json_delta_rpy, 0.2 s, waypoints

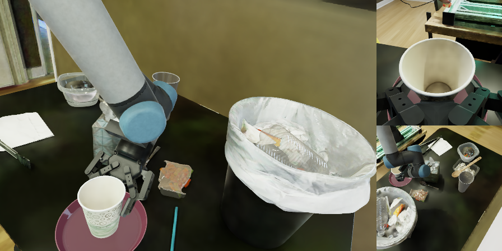R 311 -192 73, -78 -25 -57, -30 95 0, 84. Camera 128 -482 507, 70 46 -54, 63 -77 15

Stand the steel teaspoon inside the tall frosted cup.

{"arm": {"position": {"x": 45.6, "y": 14.8, "z": 28.2}, "rotation": {"roll": -0.1, "pitch": -0.1, "yaw": 0.2}}}
